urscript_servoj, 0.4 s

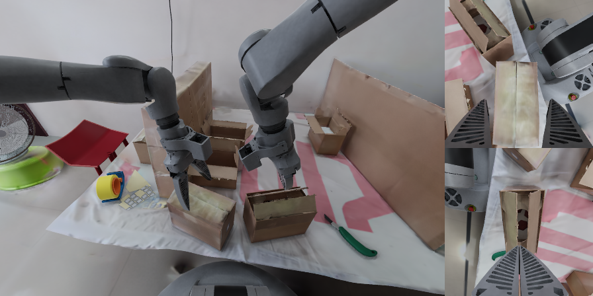R joints 87 -9 -135 -118 74 -59 39, 406 -172 242, 7 -37 -93, 98 17 1, 0. L joints -53 57 107 -121 -27 32 -69, 408 101 209, -11 -23 -97, -90 44 0, 119. Base. Camera 45 26 669, 79 0 -62, 1 -100 1
servoj([1.5266, -0.1643, -2.3605, -2.0600, 1.2965, -1.0231, 0.6828]) # right
rq_move(255) # right
servoj([-0.9168, 0.9963, 1.8705, -2.1051, -0.4631, 0.5501, -1.2026]) # left
rq_move(3) # left
set_base([0.000, 0.000, 0.0000])

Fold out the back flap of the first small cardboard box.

servoj([1.4789, -0.1503, -2.3762, -2.0313, 1.2847, -1.0092, 0.6610]) # right
